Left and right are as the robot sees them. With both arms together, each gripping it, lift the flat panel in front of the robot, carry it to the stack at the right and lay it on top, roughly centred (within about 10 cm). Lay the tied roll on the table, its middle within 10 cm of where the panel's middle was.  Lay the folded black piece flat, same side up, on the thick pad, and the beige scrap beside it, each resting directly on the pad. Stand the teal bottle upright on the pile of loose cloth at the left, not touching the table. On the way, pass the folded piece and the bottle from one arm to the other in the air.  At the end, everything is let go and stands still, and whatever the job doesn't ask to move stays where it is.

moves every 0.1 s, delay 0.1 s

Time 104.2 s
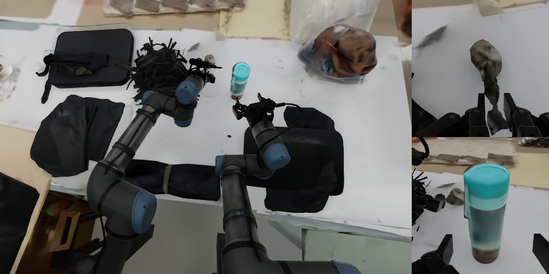C577 R532676337482543589598500520086 L488704383520567571596500472023

L499459488
L499459488
L498459488
L499465490
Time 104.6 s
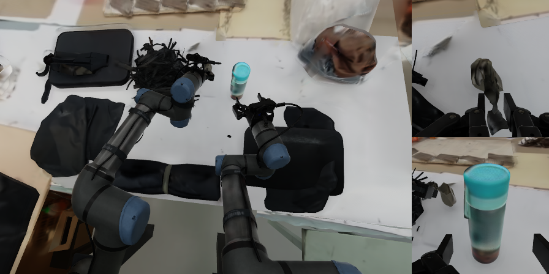C577 R532676337482543589598500520086 L487692379520567571596500472023

L500471491
L501483495
L501489497
L502494499
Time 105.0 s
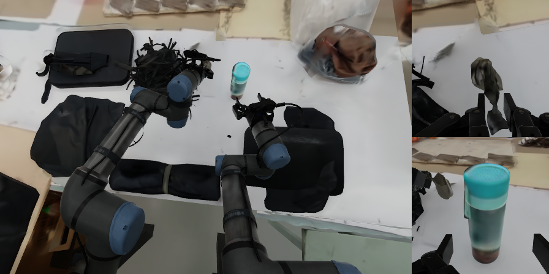C577 R532676337482543589598500520086 L487684377520567571596500472023

L502493500
L502493500
L502493500
L501495499
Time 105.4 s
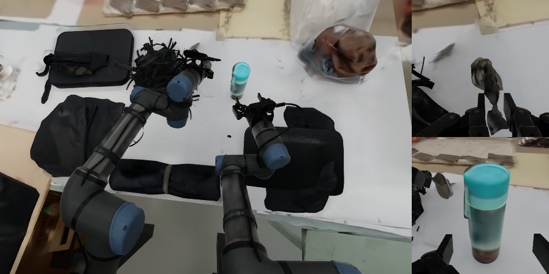C577 R532676337482543589598500520086 L487684377520567571596500472023

L501497499
L501498500
hold
hold
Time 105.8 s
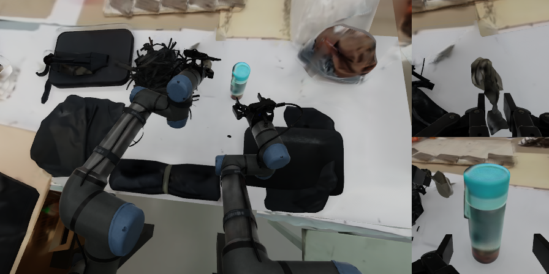C577 R532676337482543589598500520086 L487682377521567572596500472023

L500503499
L500503499
L500502500
hold
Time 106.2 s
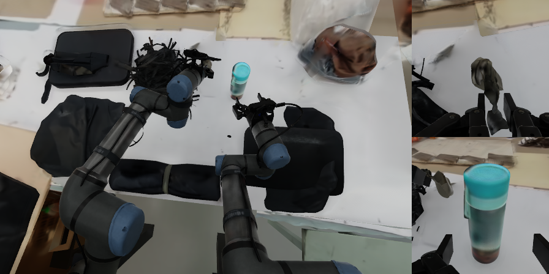C577 R532676337482543589598500520086 L487683376520567572596500472023

hold
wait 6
L496493499
L493487498
L486472496
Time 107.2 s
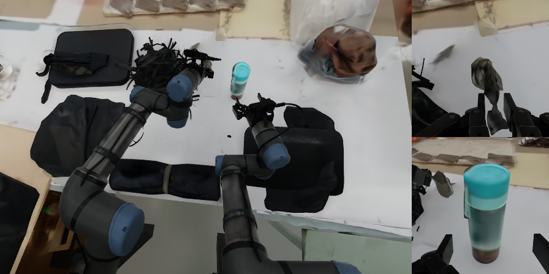C577 R532676337482543589598500520086 L487682376520567571596500472023

L481459496
L468452498500499500490
L459451501
L444465509501496500490
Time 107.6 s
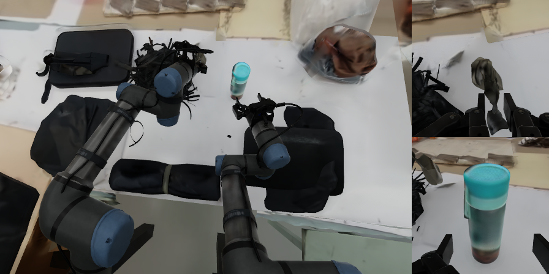C577 R532676337482543589598500520086 L478670375520567571596500473023

L436478515501495500490
L429491520501493500490
L428493521501494500490
L428495522502493499490
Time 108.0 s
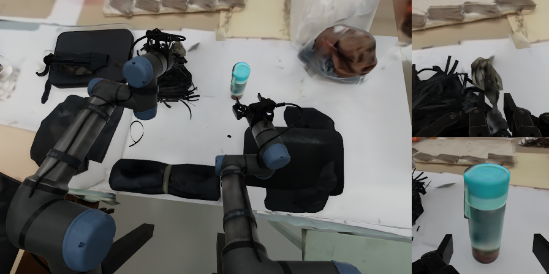C577 R532676337482543589598500520086 L455663381515567572598500479023

L428495522502494499490
L428495522502493500490
L428495522501494500490
L428495522501493500490
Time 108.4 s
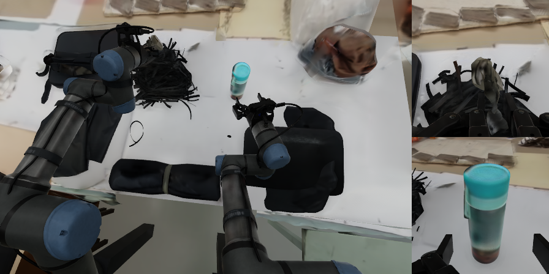C577 R532676337482543589598500520086 L432663387510566574599500486023

L428496522501494500490
L431502522501494500490
L434506523501495500490
L439513524501496500490
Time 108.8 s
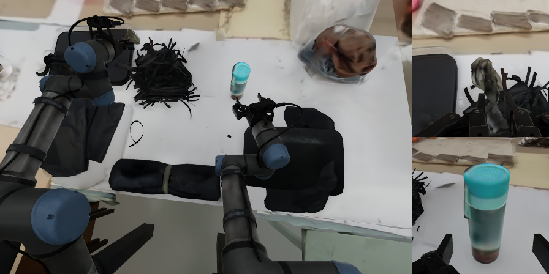C577 R532676337482543589598500520086 L403663396504565576600500495023

L443517525
L449524525
L452526526500499500490
L456530525
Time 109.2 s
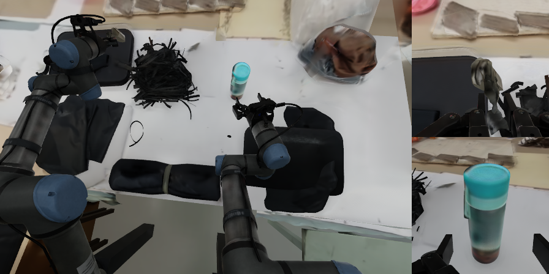C577 R532676337482543589598500520086 L383670405502565576600500498023

L457530525
L466531523
L473532522
L485532517
